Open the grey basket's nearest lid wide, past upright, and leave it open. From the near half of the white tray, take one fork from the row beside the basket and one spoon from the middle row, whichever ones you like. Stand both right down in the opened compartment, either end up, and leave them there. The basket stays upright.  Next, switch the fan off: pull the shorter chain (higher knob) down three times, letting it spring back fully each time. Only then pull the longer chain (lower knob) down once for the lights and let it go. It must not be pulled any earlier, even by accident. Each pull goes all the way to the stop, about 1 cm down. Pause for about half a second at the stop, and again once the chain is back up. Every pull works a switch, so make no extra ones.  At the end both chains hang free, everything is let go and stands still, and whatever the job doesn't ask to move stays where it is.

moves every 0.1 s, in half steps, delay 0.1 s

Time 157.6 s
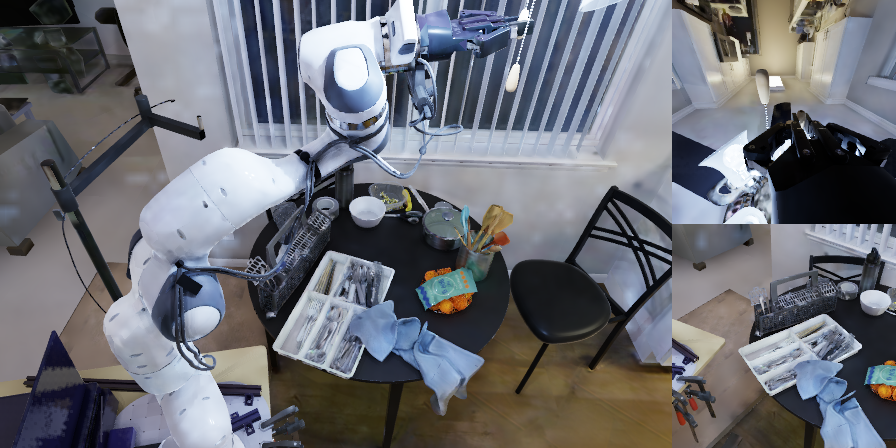C543 R574561432599486502498500600016e437635367

R503500502
hold
R497500498
R494500498
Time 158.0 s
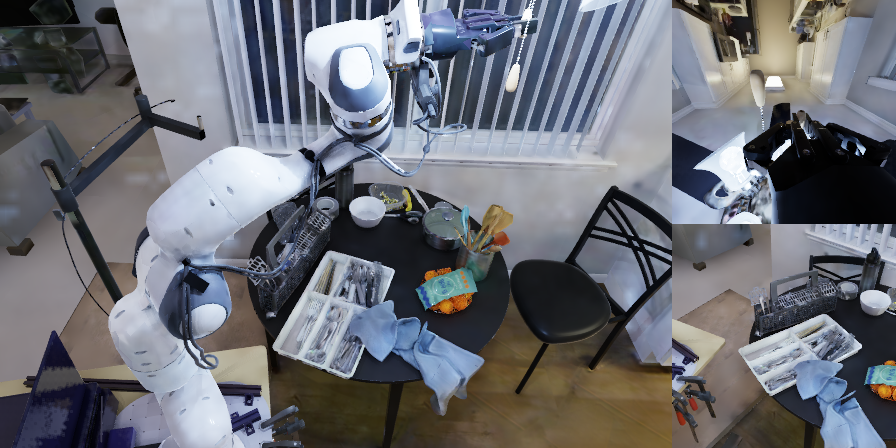C543 R576561433599486502498500600016e438635368

R494514498
R494530498
R494542498
R495552496
R494552495
R491544496
R489544495
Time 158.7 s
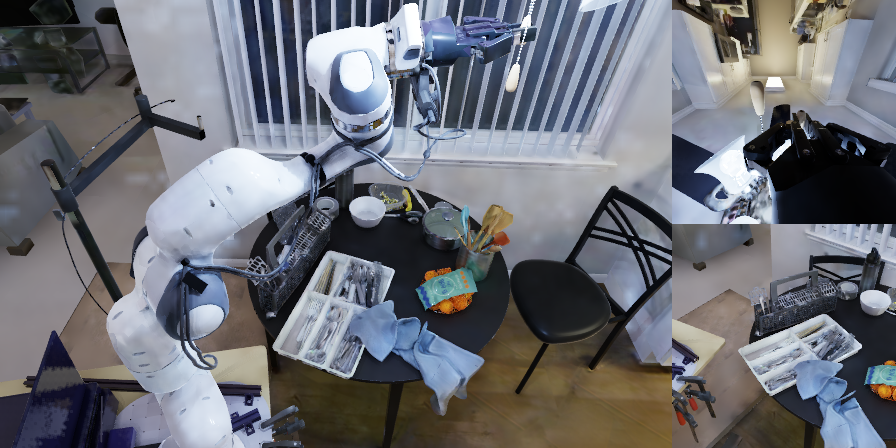C543 R576564433599486502499501600016e437635367

R492550497
R494556498
R496562499
R497568500
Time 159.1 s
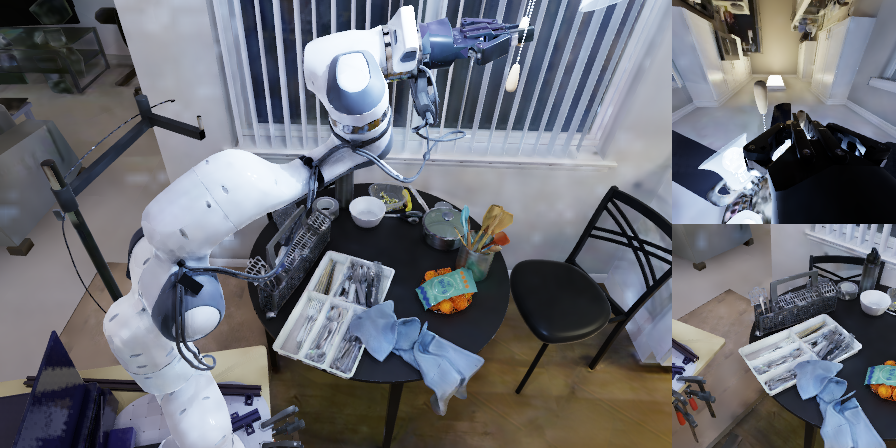C543 R575564432599484501499501600016e436635366

R500568503502496504490
R503568502502496507490
R505568504502496507490
R505568504502496507490
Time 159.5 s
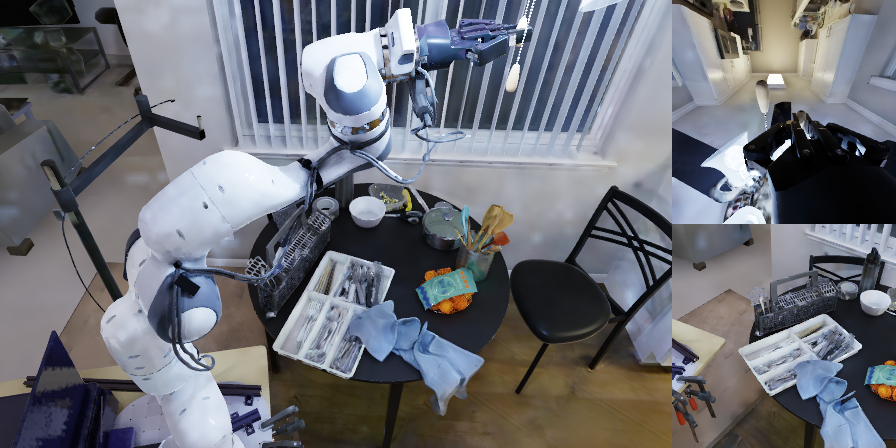C543 R574564432599483501499501600016e435635366

R506568505502496507490
R506568505502496507490
R506568505502496507490
R506568505502496507490
R506568505502496507490
R506552505502496507490
R506536505502496507490
R506520505502496507490
R506506505502496507490
R508490503502498507490
R508474503
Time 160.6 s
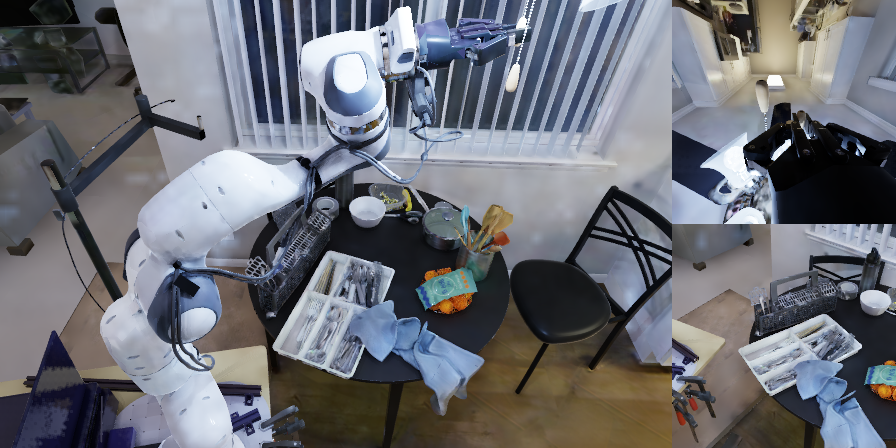C543 R574564432599485502498501600016e435635366

R508476503
R509486504
R510496503
R507496500
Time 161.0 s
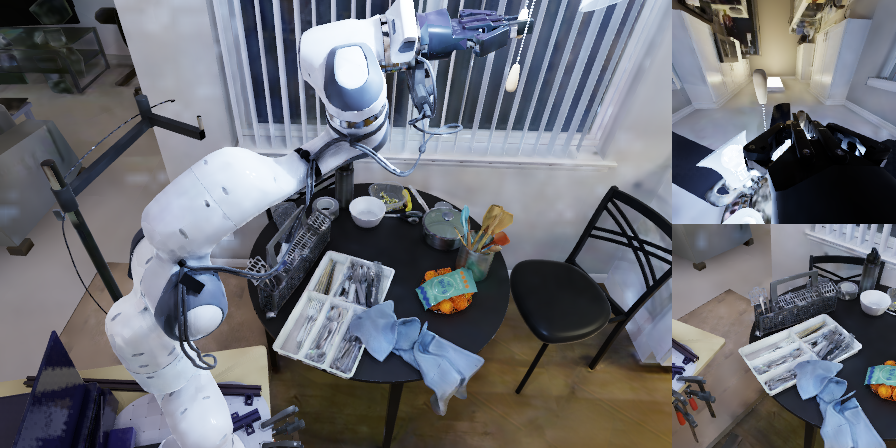C543 R574561432599487502498500600016e437635367

R506496499500500500525
R504496498500500500525
R501496498501500498525
R498492499500500497517
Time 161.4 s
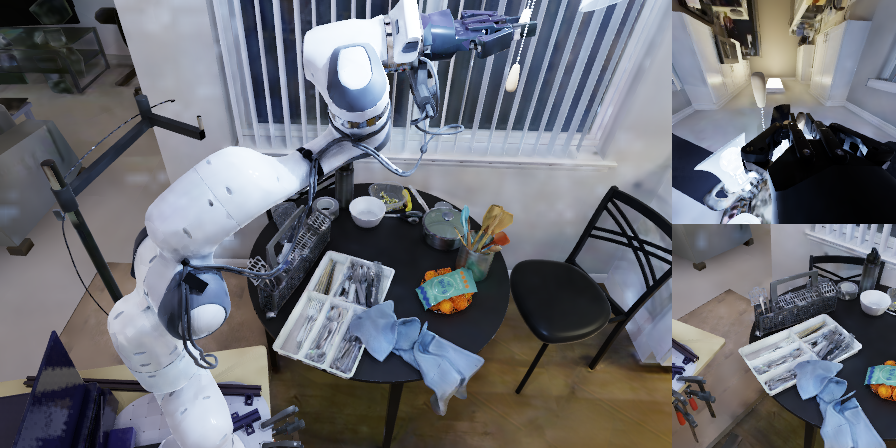C543 R575562433599488502498500600028e438635368

R492486497501500496508
R492486497
R492488497
R496494499
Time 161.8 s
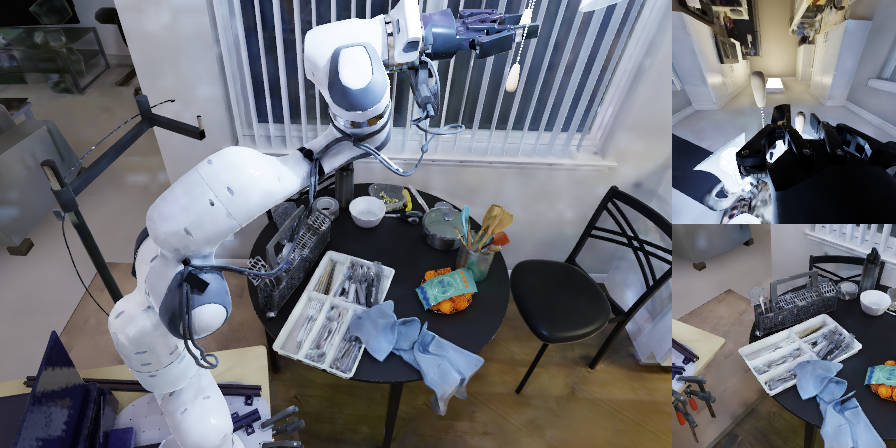C543 R575561432599487502498500600040e438635368

R497496500
R497498500
hold
hold
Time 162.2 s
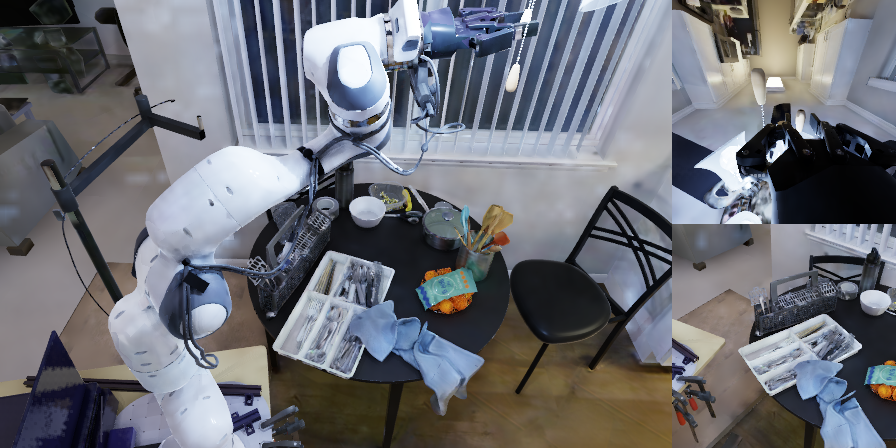C543 R575561432599487502498500600040e438635368

R471504499
R442508498
R424522489
R414538479
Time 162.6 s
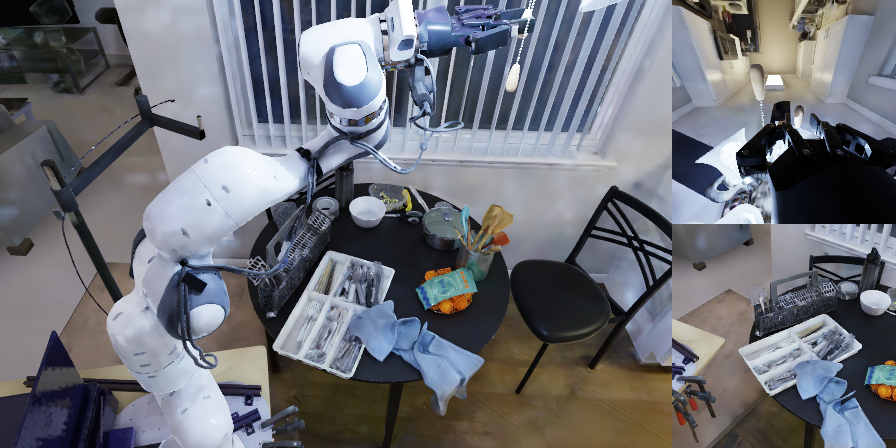C543 R572559433599484502498500600040e436635367

R429562455
R444582437500502507500
R463586436500502507500
R476592431500500507500
